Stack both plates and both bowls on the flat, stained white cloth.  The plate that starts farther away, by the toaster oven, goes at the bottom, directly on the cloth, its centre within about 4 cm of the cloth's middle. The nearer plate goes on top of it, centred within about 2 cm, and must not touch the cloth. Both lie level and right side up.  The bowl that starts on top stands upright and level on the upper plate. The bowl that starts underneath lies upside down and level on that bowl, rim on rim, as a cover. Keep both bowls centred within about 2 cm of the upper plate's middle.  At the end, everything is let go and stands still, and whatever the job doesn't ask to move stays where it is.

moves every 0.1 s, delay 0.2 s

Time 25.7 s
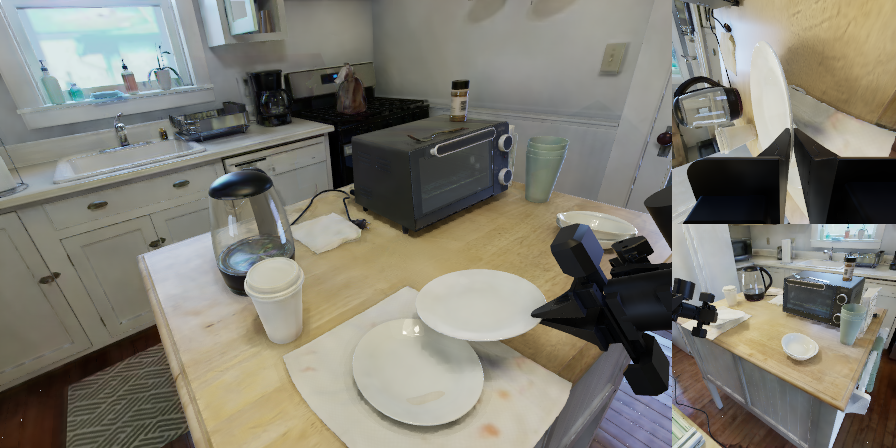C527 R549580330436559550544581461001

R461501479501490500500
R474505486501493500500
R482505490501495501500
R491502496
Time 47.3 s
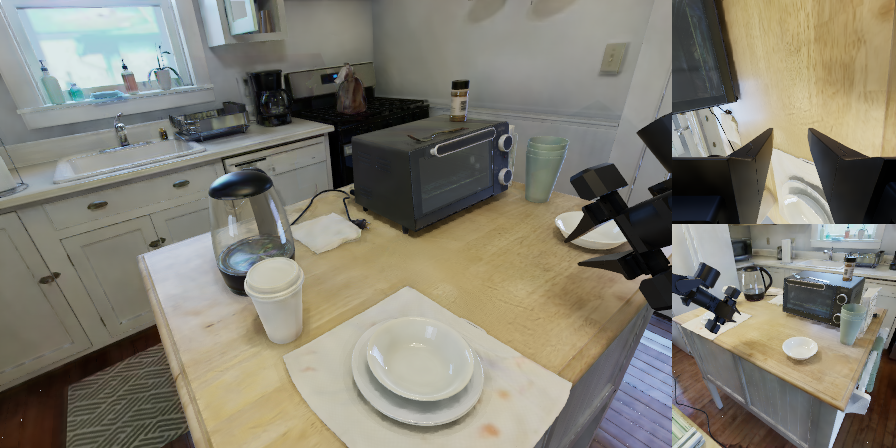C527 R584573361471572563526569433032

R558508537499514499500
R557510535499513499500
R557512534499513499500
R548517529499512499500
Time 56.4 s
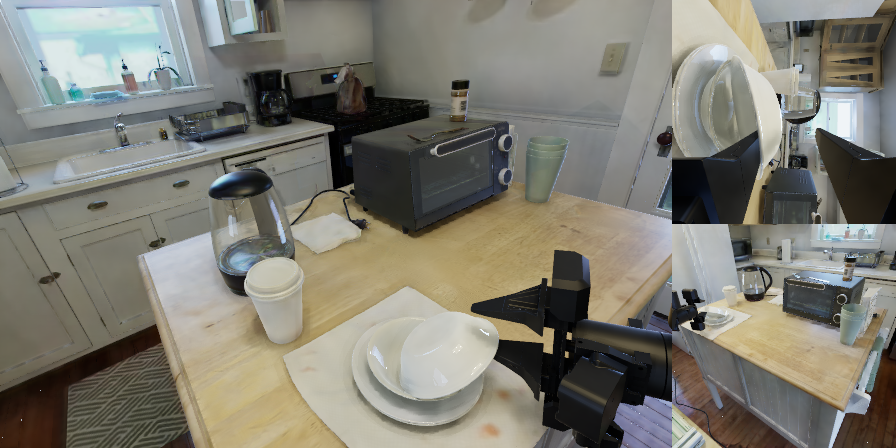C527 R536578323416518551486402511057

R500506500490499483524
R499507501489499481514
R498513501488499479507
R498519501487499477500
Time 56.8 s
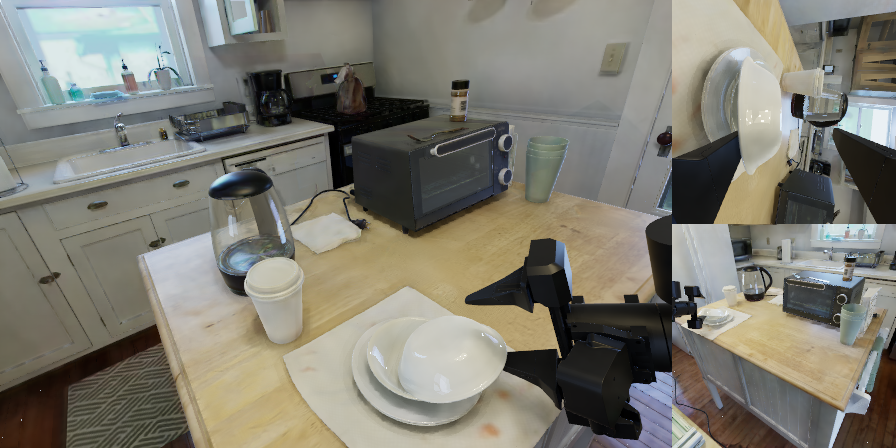C527 R536579323421539547467408521084

R498523501486500476500
R498524501486500476500
R498523501488500478500
R499521501490500481500
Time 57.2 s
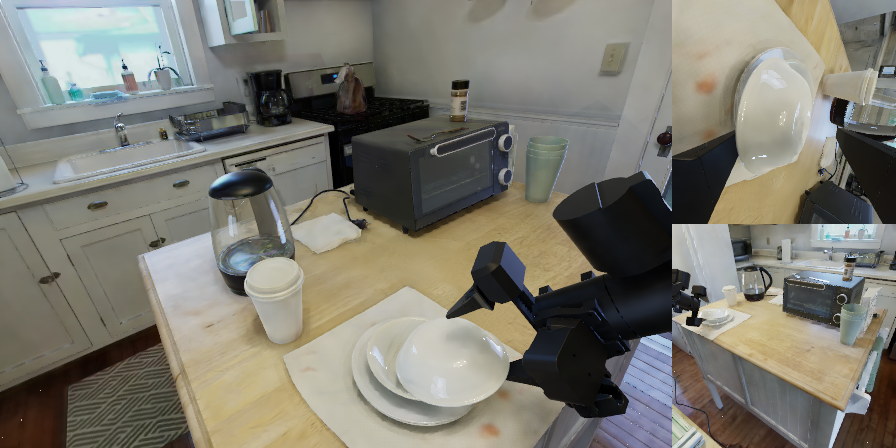C527 R536585323438569537441428536086

R500512500494500489500
R501504500498500496500
R500501500
hold
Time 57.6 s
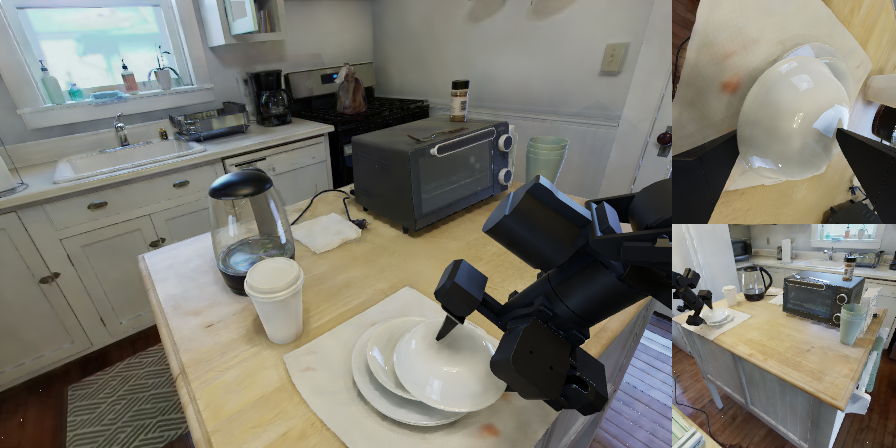C527 R536591323454585527428447544086

hold
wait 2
R504500498
R506501496
R505500498
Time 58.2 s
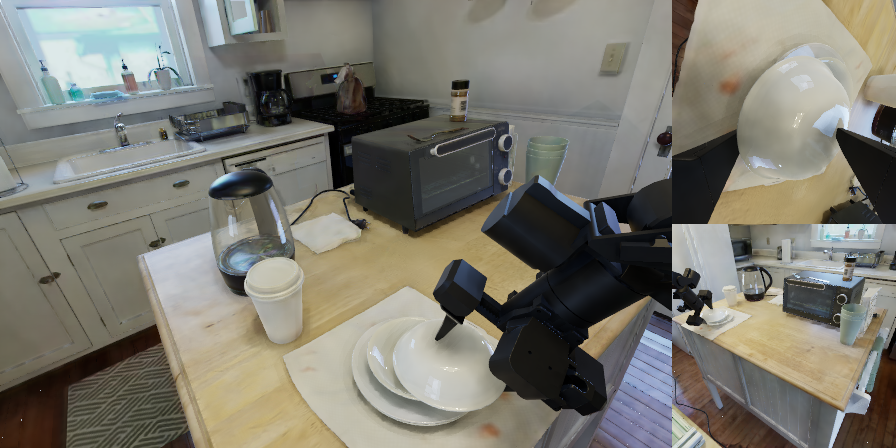C527 R536591323454585527427447544086

hold
R497498502
R493498503500500501500
R490498505
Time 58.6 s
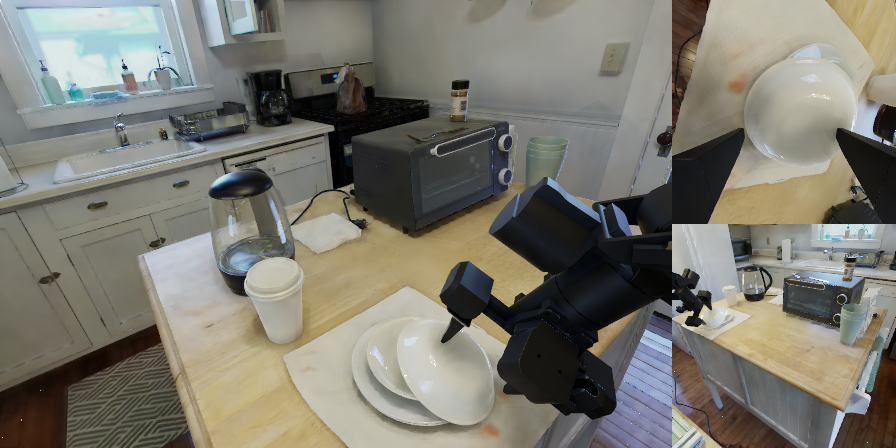C527 R537591322454585527427447544086

R490498506501500502500
R489499506
R489500506
R489499506
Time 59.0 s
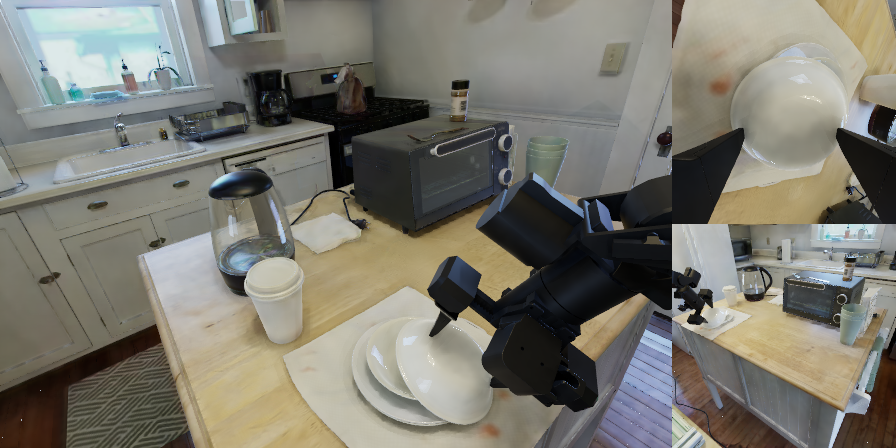C527 R534590324453584528428445543086

R489500506
R490500505
R491501505
R495501503
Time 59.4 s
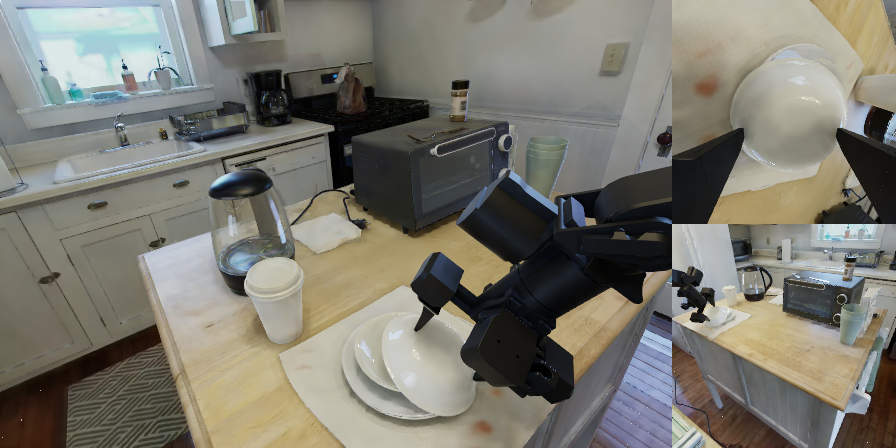C527 R530590327453584528428445543086

R498501501
hold
hold
R501500499
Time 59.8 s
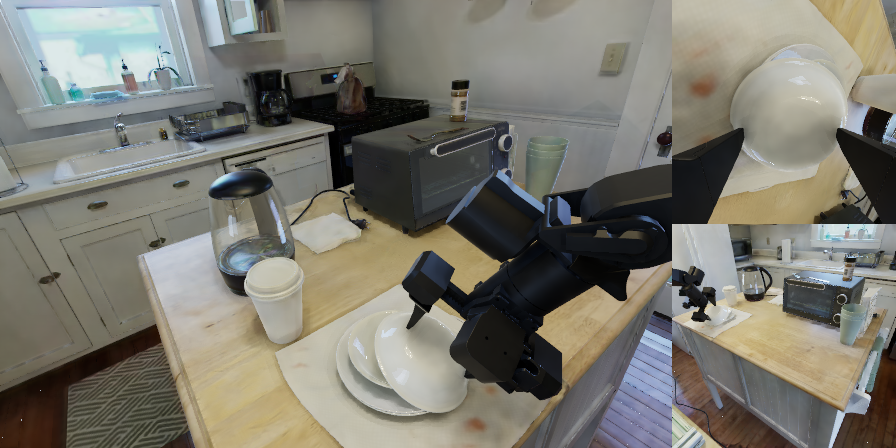C527 R528590328453583528428445543086

R503500498
R504500498
R504500498
R503499499
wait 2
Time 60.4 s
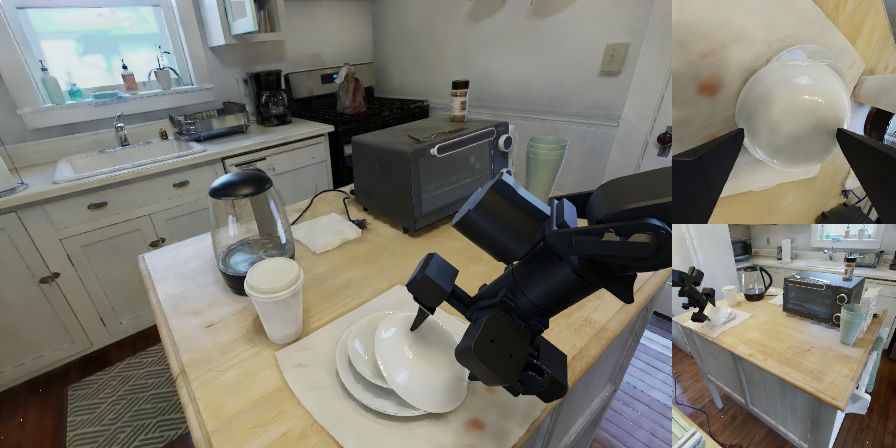C527 R529590327453584528428445543086

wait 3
R500501500500500501500
R500503500501500502500
R500504500502500503500
R499503500502500504500
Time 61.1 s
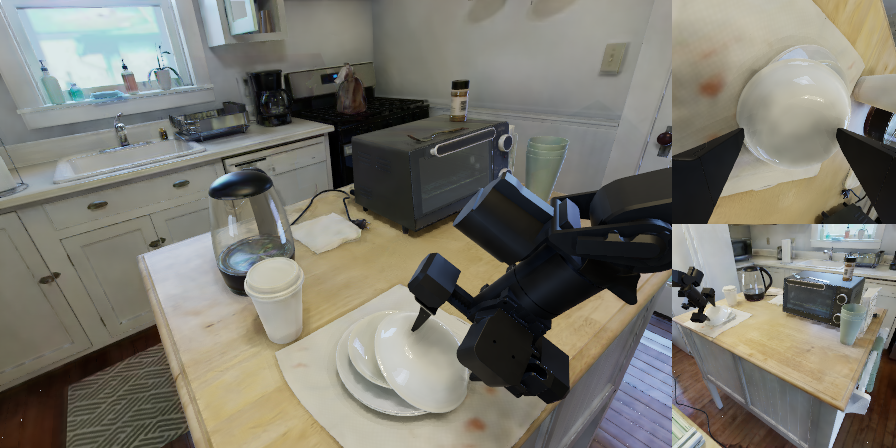C527 R529591327452583529429444543086

R499501500500500500500
R499499501498500496500
R499497501497500494500
R499499500496500493500
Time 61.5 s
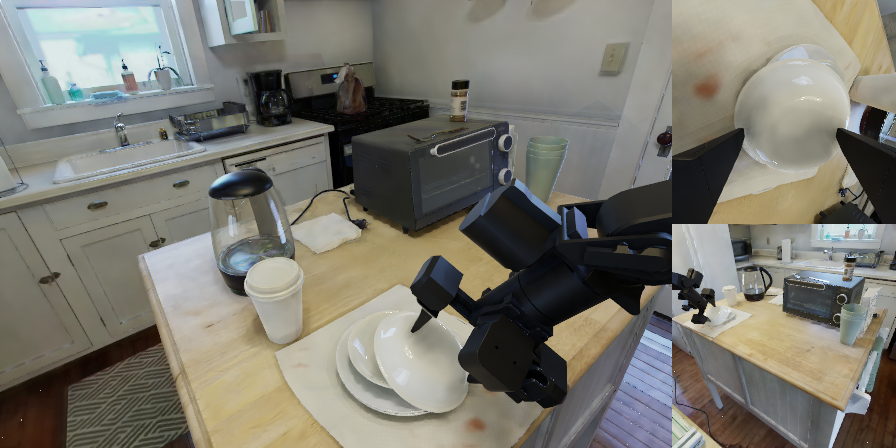C527 R529591327452583529429444543086

R499497501495500492500
R499498501495500491500
R499499500497500495500
hold
